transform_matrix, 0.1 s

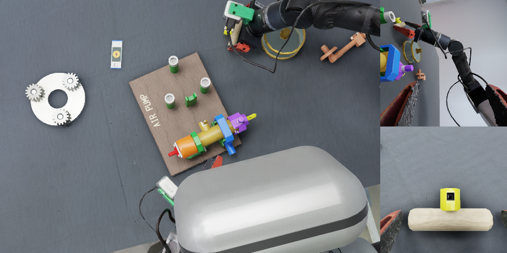R 546 -156 23, 27 44 -86, 86 -52 1, 90. L 222 8 211, 81 -58 -4, -7 -17 98, 61. Camera 166 75 1037, 17 -5 -98, -26 -96 0
right matrix: 0.438 0.856 0.274 0.546 0.734 -0.517 0.440 -0.156 0.518 0.008 -0.855 0.023; gripper: 0.090
left matrix: 0.578 -0.065 0.813 0.222 0.797 -0.167 -0.580 0.008 0.174 0.984 -0.045 0.211; gripper: 0.061

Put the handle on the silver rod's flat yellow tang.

right matrix: 0.442 0.856 0.268 0.546 0.734 -0.517 0.439 -0.155 0.515 0.003 -0.857 0.019
left matrix: 0.579 -0.064 0.813 0.222 0.797 -0.168 -0.580 0.008 0.174 0.984 -0.046 0.211; gripper: 0.062
